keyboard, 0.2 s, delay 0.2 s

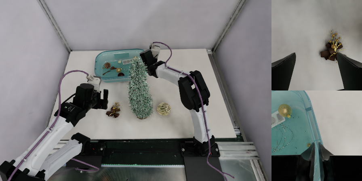R 65 761 642, 5 57 82, 97 17 -18, 8. L -217 701 358, 13 67 73, 98 0 -18, 83. Camera 855, -2 86 51, 100 3 0

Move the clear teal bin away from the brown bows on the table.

R> d21 r1 s1 e1 x8
